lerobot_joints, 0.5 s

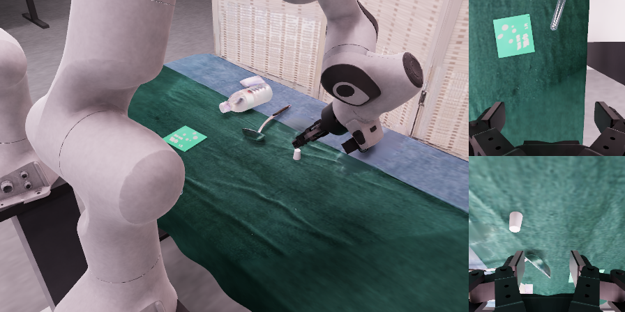R joints 5 22 -12 -124 57 123 -3, 531 -181 110, -1 66 -75, -100 0 1, 44. L joints -1 -41 0 -154 -1 113 45, 325 245 311, -2 -1 -100, -100 0 2, 85. Camera -159 -675 639, 55 60 -57, 74 -68 0
{"right_j1.pos": 5.1, "right_j2.pos": 21.9, "right_j3.pos": -11.9, "right_j4.pos": -124.4, "right_j5.pos": 57.1, "right_j6.pos": 122.7, "right_j7.pos": -3.2, "right_grip.pos": 52, "left_j1.pos": -0.7, "left_j2.pos": -40.5, "left_j3.pos": 0.2, "left_j4.pos": -154.3, "left_j5.pos": -0.7, "left_j6.pos": 112.6, "left_j7.pos": 44.9, "left_grip.pos": 100}

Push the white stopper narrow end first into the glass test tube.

{"right_j1.pos": 0.1, "right_j2.pos": 35.0, "right_j3.pos": -8.3, "right_j4.pos": -112.3, "right_j5.pos": 64.4, "right_j6.pos": 116.0, "right_j7.pos": -8.6, "right_grip.pos": 52, "left_j1.pos": -0.7, "left_j2.pos": -40.5, "left_j3.pos": 0.2, "left_j4.pos": -154.3, "left_j5.pos": -0.7, "left_j6.pos": 112.6, "left_j7.pos": 44.9, "left_grip.pos": 100}
